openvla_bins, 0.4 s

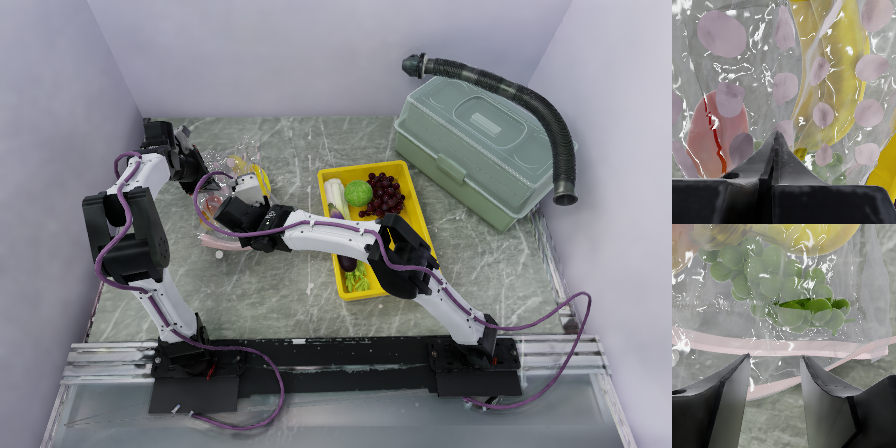R -196 12 994, -30 -24 92, 92 -33 21, 39. L -307 -100 1042, 26 -4 96, 84 -48 -25, 0. Camera 942, 1 -51 -86

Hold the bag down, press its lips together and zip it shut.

131 137 144 127 131 130 116 128 125 123 128 127 128 0
